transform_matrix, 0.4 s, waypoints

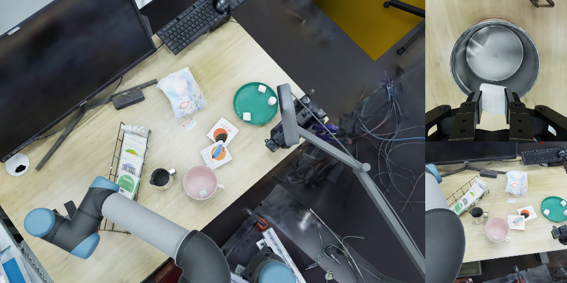R 631 357 133, 4 16 -99, -96 29 1, 23. Camera 284 3 1372, 14 -17 -98, -74 -67 1
matrix: -0.288 -0.957 0.035 0.631 -0.943 0.289 0.164 0.357 -0.167 0.014 -0.986 0.133; gripper: 0.023

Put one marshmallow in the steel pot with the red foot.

matrix: -0.257 -0.966 0.013 0.625 -0.951 0.255 0.172 0.355 -0.169 0.032 -0.985 0.077
